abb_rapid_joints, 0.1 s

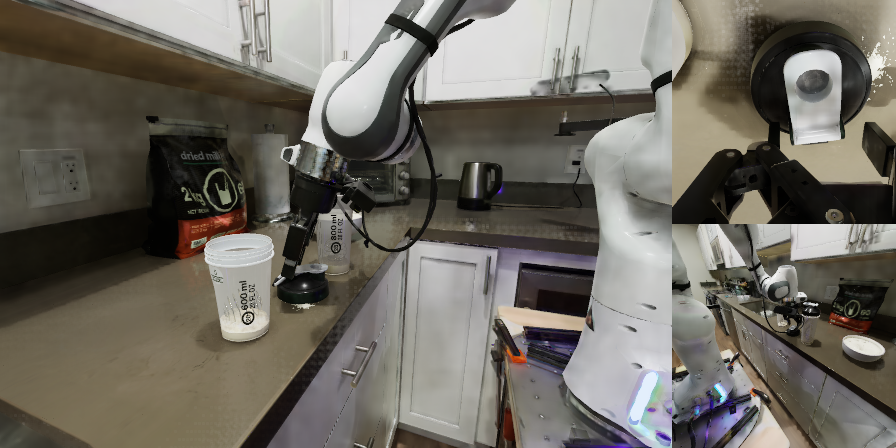R joints 11 -2 -6 -149 13 164 -24, 508 39 52, 28 9 -96, -29 96 0, 64. Camera 228 524 261, 36 -90 -23, -93 -37 0
MoveAbsJ [11.2,-1.8,-6.5,-149.0,13.5,164.3,-23.6], vmax, fine, tool0;
g_MoveTo 63.5;

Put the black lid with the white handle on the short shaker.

MoveAbsJ [11.4,-0.2,-6.7,-148.0,14.6,164.8,-25.0], vmax, fine, tool0;
g_MoveTo 23.2;
